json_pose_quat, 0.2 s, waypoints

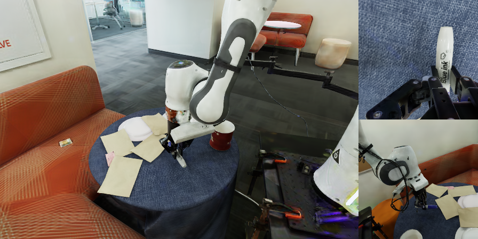R 499 -64 40, 2 0 -100, 78 63 1, 21. Camera 374 494 579, 18 -81 -56, -97 -22 2
{"arm": {"position": [0.499, -0.064, 0.040], "rotation": [0.008, 0.430, 0.903, 0.002], "gripper": 0.021}}

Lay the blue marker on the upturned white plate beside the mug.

{"arm": {"position": [0.505, -0.118, 0.061], "rotation": [-0.001, 0.362, 0.932, 0.000], "gripper": 0.000}}
